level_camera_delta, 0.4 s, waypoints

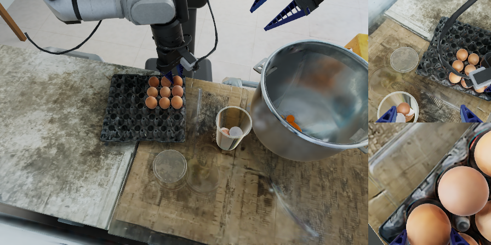R -25 705 537, 18 96 -19, -72 0 -70, 37. L 163 351 430, -71 64 -29, -38 0 93, 58. Camera 783, 0 89 46, 100 0 0

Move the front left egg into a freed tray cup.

R500487501500500500494 L500500500500500500501
